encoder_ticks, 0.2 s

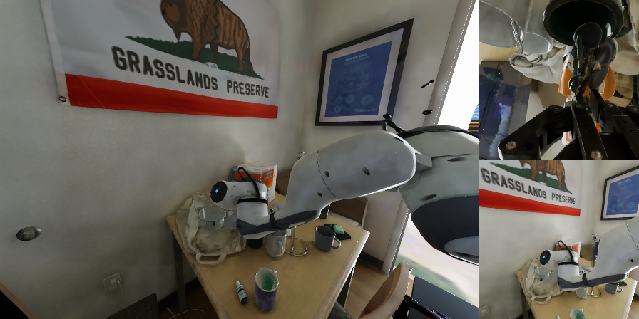R joints 50 55 -39 -80 -27 122 98, 737 106 189, 29 -75 -59, 89 44 -12, 15. Camera 259 574 591, 77 -60 -22, -61 -79 2
2620,2669,1599,1132,1737,3432,3168,15

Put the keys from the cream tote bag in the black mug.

2653,2670,1566,1092,1697,3431,3202,0
